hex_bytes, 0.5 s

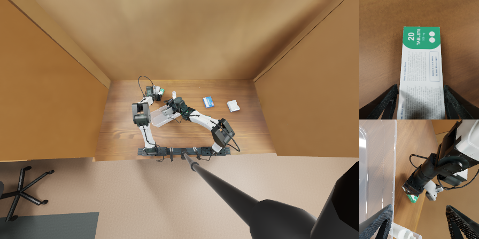R -101 730 374, -74 47 48, -29 -87 40, 64. L -211 901 562, 19 77 61, 95 0 -30, 57. Camera 922, 0 95 32, 100 0 0

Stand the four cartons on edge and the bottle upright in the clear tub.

80080080080080080050680480380280480B8069C5
